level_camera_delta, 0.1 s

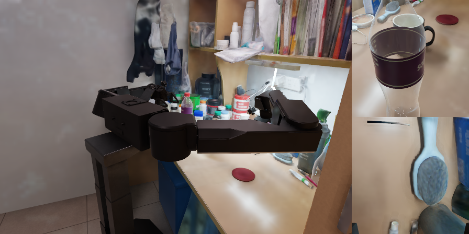R 424 395 879, 31 94 11, 84 -33 43, 77. L -23 359 1219, 74 27 -61, -64 0 -77, 99. Base. Camera 540, 0 34 94, 100 0 0

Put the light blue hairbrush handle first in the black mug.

R514533500499499501501 L500500500 B500500500
